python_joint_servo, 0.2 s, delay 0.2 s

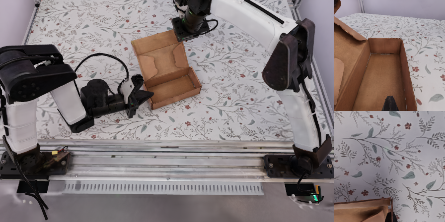R joints 43 135 132 -68 9 21, 403 -54 141, 35 10 -93, 35 -94 2, 0. L joints -51 118 21 84 15 3, 221 60 64, 40 -89 -21, -91 -41 -1, 0. Camera -179 13 750, 45 -1 -90, 1 -100 2
right.servo_j([0.758, 2.362, 2.309, -1.192, 0.157, 0.370])
right.gripper.move(0.000)
left.servo_j([-0.884, 2.056, 0.363, 1.461, 0.254, 0.054])
left.gripper.move(0.000)

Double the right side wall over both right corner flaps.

right.servo_j([0.783, 2.154, 1.960, -0.895, 0.227, 0.383])
left.servo_j([-0.885, 2.042, 0.366, 1.418, 0.257, 0.056])
